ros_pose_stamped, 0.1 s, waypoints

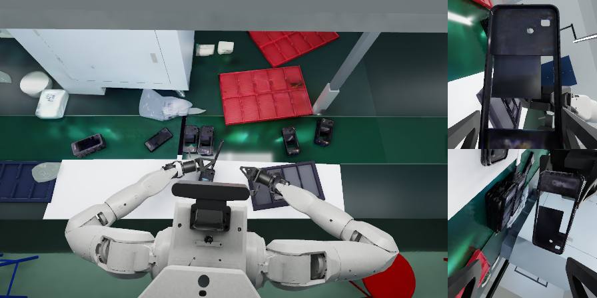R 410 -126 148, 46 85 -25, -22 38 90, 78. L 436 38 157, 33 -94 -5, -33 -17 93, 73. Camera 21 -26 1413, 36 1 -93, 6 -100 2
right_pose: {position: {x: 0.4098, y: -0.1258, z: 0.1478}, orientation: {x: 0.044, y: 0.791, z: 0.554, w: 0.257}}
right_gripper: {position: 0.0784}
left_pose: {position: {x: 0.4359, y: 0.0376, z: 0.1566}, orientation: {x: 0.726, y: -0.014, z: 0.239, w: 0.645}}
left_gripper: {position: 0.0726}

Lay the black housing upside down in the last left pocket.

right_pose: {position: {x: 0.4151, y: -0.0979, z: 0.1555}, orientation: {x: 0.064, y: 0.745, z: 0.609, w: 0.266}}
right_gripper: {position: 0.0778}
left_pose: {position: {x: 0.4225, y: 0.0177, z: 0.1520}, orientation: {x: 0.692, y: 0.019, z: 0.224, w: 0.686}}
left_gripper: {position: 0.0622}
